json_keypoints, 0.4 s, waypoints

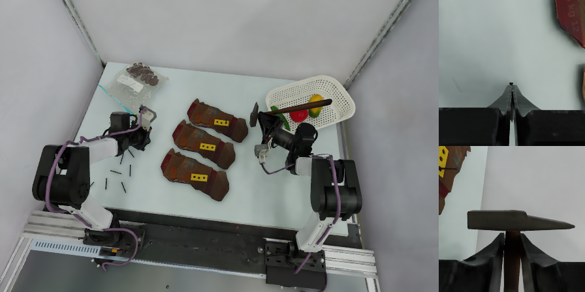R 450 -155 169, 49 87 -8, 5 6 100, 20. L 380 278 33, 63 -30 -72, -44 -90 -2, 1. Camera -91 -43 955, 46 3 -89, 10 -99 2
{"right": {"points": [391.2, -258.8, 179.1, 448.8, -155.8, 149.5, 451.0, -153.3, 189.0]}, "left": {"points": [303.8, 313.7, 119.2, 374.9, 268.5, 33.1, 384.5, 287.7, 33.5]}}

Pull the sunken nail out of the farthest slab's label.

{"right": {"points": [391.2, -258.7, 179.1, 449.2, -155.1, 159.3, 450.3, -153.8, 179.3]}, "left": {"points": [308.5, 313.8, 108.0, 376.7, 265.9, 21.1, 386.0, 283.6, 21.0]}}
